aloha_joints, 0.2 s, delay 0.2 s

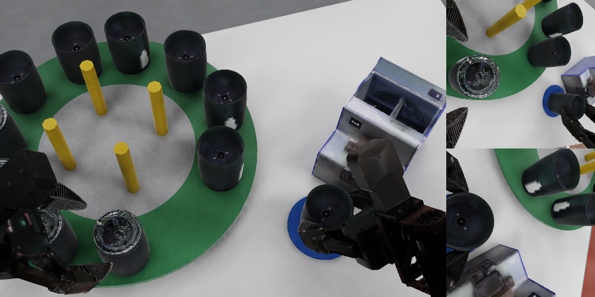R joints -4 -49 18 -126 -70 56 -31, 428 -193 67, 60 23 -77, 37 -93 0, 69. L joints -35 59 -43 -122 31 50 -40, 422 125 122, 20 -61 -77, -96 -29 -1, 87. Camera 122 13 838, 49 -9 -87, -17 -98 0
[-0.604, 1.029, -0.748, -2.126, 0.535, 0.870, -0.704, 0.92, -0.069, -0.855, 0.314, -2.205, -1.226, 0.983, -0.540, 0.73]

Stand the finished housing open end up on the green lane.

[-0.621, 0.936, -0.828, -2.044, 0.463, 0.840, -0.702, 0.92, -0.091, -0.865, 0.284, -2.230, -1.289, 1.027, -0.566, 0.49]
